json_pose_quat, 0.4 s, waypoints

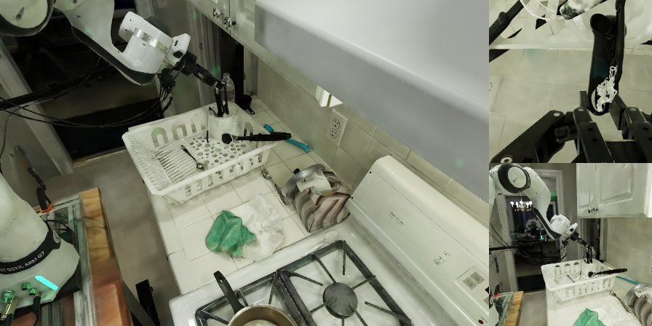R 631 320 234, 73 -20 -65, 14 98 -14, 23. Camera 291 -523 712, 34 64 -69, 88 -47 0
{"arm": {"position": [0.631, 0.320, 0.234], "rotation": [0.407, 0.035, 0.908, -0.094], "gripper": 0.023}}

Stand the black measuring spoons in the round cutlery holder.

{"arm": {"position": [0.639, 0.325, 0.187], "rotation": [0.380, 0.040, 0.920, -0.083], "gripper": 0.000}}
